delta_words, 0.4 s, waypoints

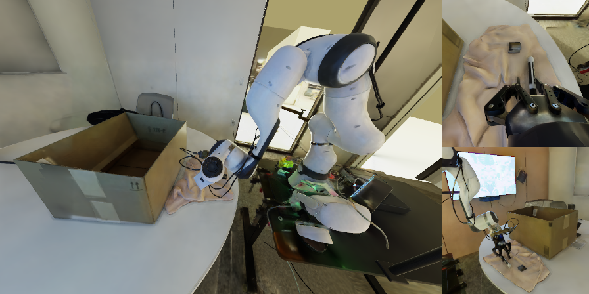R 34 531 526, 7 77 64, 99 1 -12, 44. Camera 553, 7 53 85, 99 -14 0

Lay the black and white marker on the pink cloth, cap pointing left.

R right 3 up 2 tipaway 0 close 1
